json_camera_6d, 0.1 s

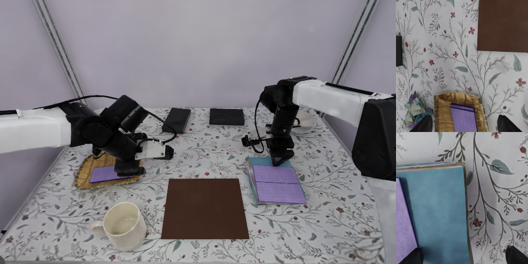R 252 75 689, 1 77 63, 6 -63 77, 79. L -161 86 602, 20 41 89, 1 91 -42, 62. Camera 578, -1 -77 -64
{"right": {"position": [0.252, 0.075, 0.689], "rotation": [-0.998, -0.029, 0.051, 0.058, -0.634, 0.771], "gripper": 0.079}, "left": {"position": [-0.161, 0.086, 0.602], "rotation": [0.979, -0.095, -0.179, 0.011, 0.907, -0.420], "gripper": 0.062}}

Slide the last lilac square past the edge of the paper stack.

{"right": {"position": [0.252, 0.075, 0.689], "rotation": [-0.998, -0.028, 0.050, 0.056, -0.633, 0.772], "gripper": 0.080}, "left": {"position": [-0.124, 0.089, 0.599], "rotation": [0.971, -0.093, -0.222, 0.021, 0.952, -0.305], "gripper": 0.062}}
